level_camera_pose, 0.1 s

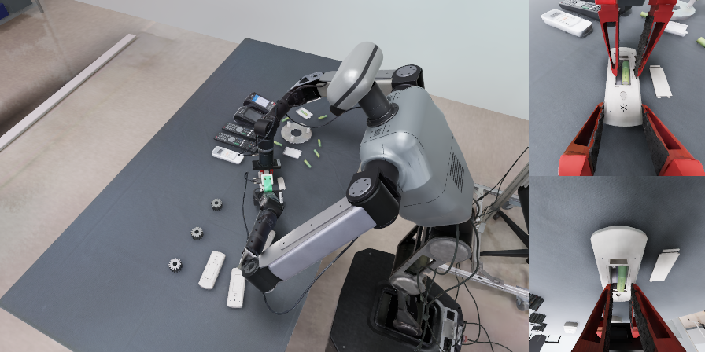R 12 1129 929, 2 96 -28, 100 0 9, 21. L 12 1153 879, -7 64 76, 100 0 9, 49. Camera 1167, 0 76 64, 100 0 0
R503782482502596472600500509021 L503788470493564576600500509049

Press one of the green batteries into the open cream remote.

R503782482502596472600500509022 L503788470493564576600500509005
